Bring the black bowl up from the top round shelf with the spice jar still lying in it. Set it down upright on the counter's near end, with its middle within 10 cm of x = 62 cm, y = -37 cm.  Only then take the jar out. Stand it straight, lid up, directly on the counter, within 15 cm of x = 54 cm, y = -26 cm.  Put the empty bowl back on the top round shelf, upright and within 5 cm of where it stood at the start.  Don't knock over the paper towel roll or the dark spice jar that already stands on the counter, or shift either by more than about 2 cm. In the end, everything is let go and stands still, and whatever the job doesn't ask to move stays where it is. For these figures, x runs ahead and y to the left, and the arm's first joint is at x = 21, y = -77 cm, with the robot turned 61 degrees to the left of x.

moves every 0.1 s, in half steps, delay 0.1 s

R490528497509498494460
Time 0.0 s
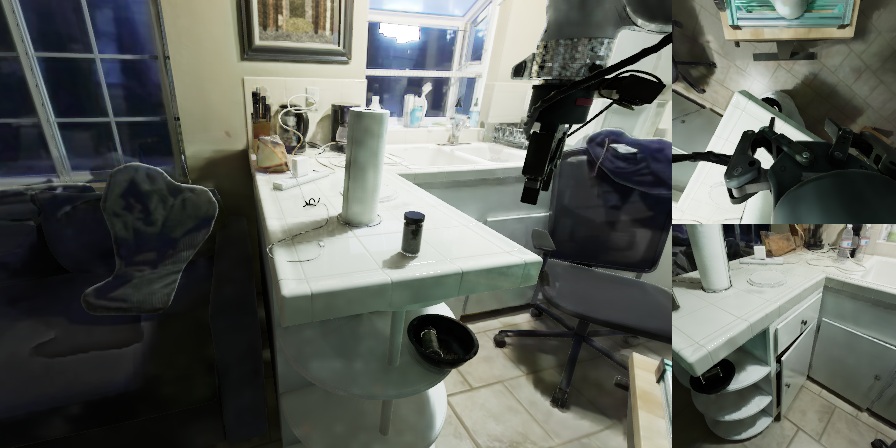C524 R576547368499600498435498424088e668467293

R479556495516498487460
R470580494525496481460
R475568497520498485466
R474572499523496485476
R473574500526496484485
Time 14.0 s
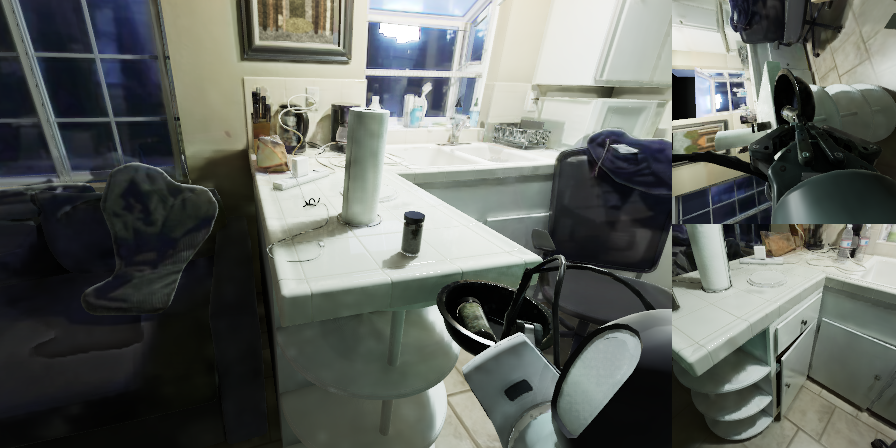C524 R556585334525535590490594467003e608472307

R519384560
R521406574
R524436588
R521460595
R513474585500494497498
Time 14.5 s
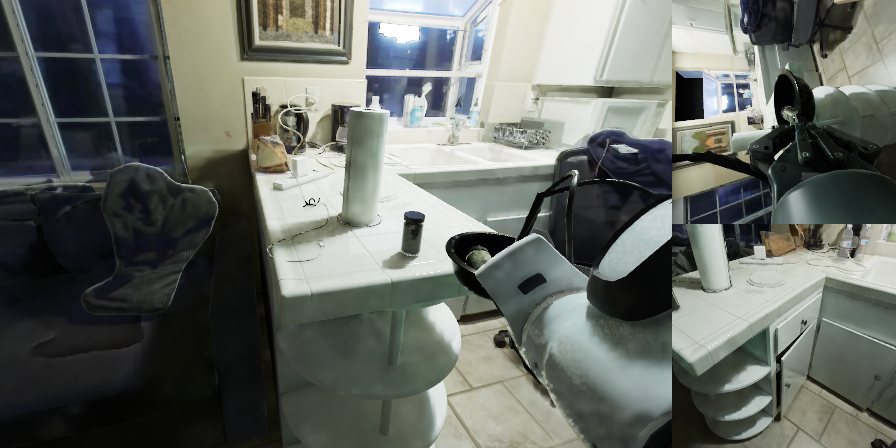C524 R560567345527534590489594468003e627465304

R508486589501490498498
R505492594501490498498
R504498601501488498498
R499496578501490498498
R499496578501490498498
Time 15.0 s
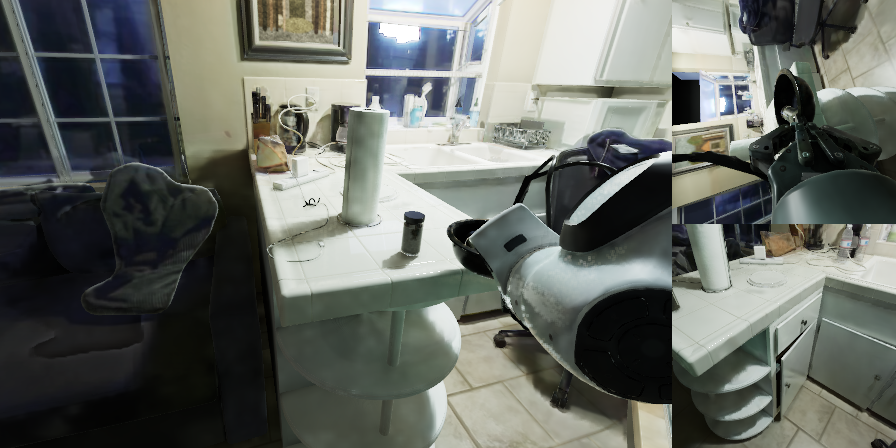C524 R565567360528535590489594467003e635463304

R498496582504490498498
R501496596504488498498
R499496578502490497498
R501498579501490498498
R498498582501490498498
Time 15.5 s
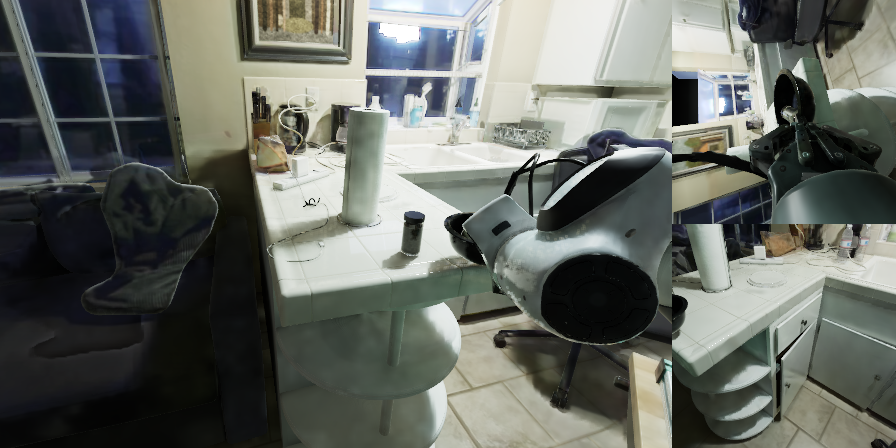C524 R569569374527534590490594467003e636463306

R500498593501490498498
R499496578501490498498
R495500573502490497498
R489502564502490497498
R487504560502490497498
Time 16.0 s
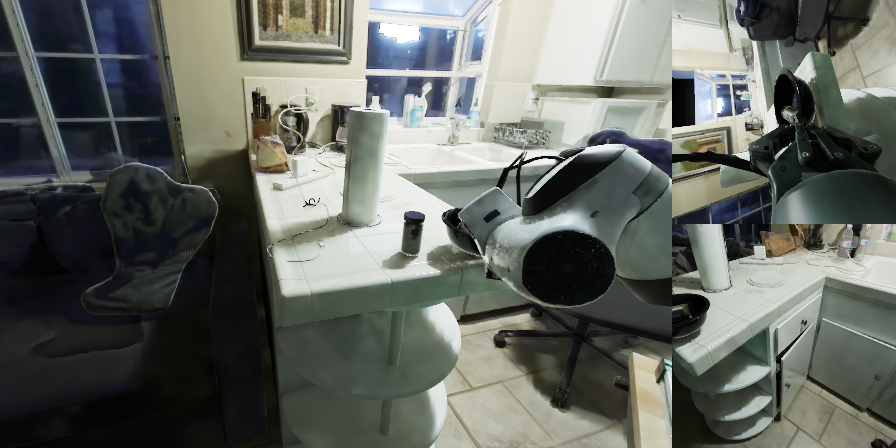C524 R572571387527535590489594467003e636463308

R487508557502490497498
R483508544501492498498
R479512537501492498498
R474514530501492498498
R470514528503492500498
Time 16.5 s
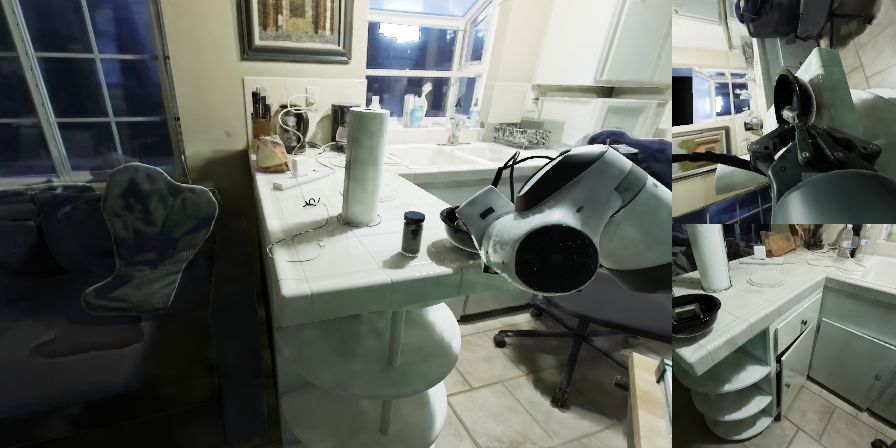C524 R573572393526535590491594467003e635463310

R468516529503494500498
R466516530503494502498
R465516532503494502498
R466514530503494502498
R469510527502494501498
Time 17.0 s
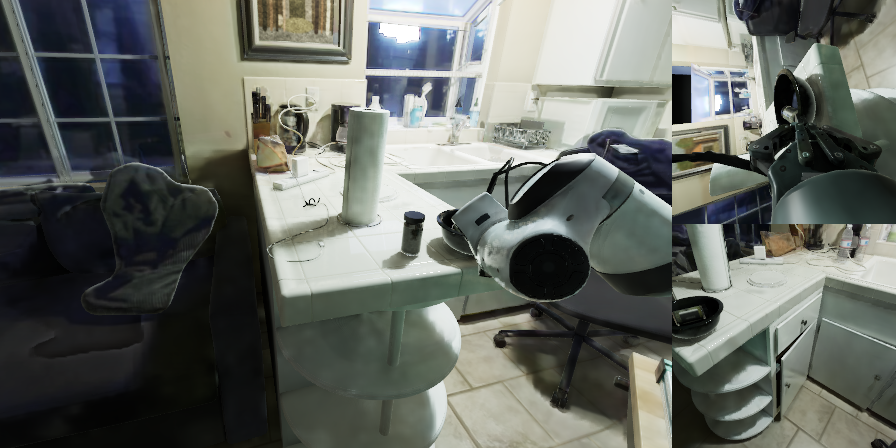C524 R572575395525534590491594467003e632464312

R471506524502494501498
R472502522502494501498
R472500522503494502498
R473500520503494502498
R473500520503494502498
